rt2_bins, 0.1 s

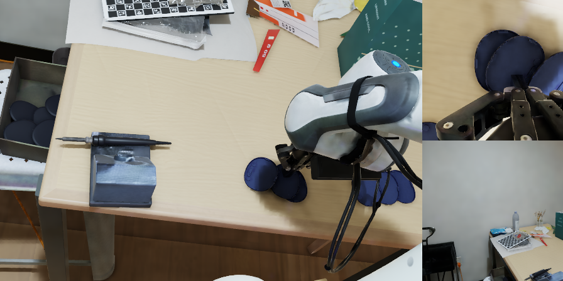R 366 -349 30, 1 8 -100, 18 98 8, 0. Camera 39 193 867, 42 -40 -82, -34 -90 26

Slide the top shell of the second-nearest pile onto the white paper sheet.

0 128 128 128 128 128 128 255
